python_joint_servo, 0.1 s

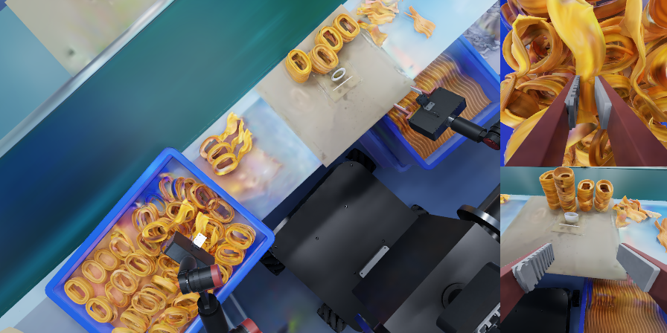R joints 66 -70 -70 -135 28 64 1, 308 -403 137, 77 0 -64, 1 -100 0, 70. L joints -121 -74 115 -103 -31 110 52, 489 364 133, 19 -13 -97, -98 -10 -18, 15. Camera 486 121 1530, 2 -3 -100, -73 -68 0
right.servo_j([1.144, -1.216, -1.222, -2.363, 0.487, 1.122, 0.019])
right.gripper.move(0.070)
left.servo_j([-2.121, -1.296, 2.000, -1.793, -0.548, 1.919, 0.909])
left.gripper.move(0.015)

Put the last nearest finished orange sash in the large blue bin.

right.servo_j([1.155, -1.212, -1.217, -2.366, 0.493, 1.139, 0.021])
left.servo_j([-2.085, -1.288, 1.999, -1.790, -0.529, 1.877, 0.923])
left.gripper.move(0.000)
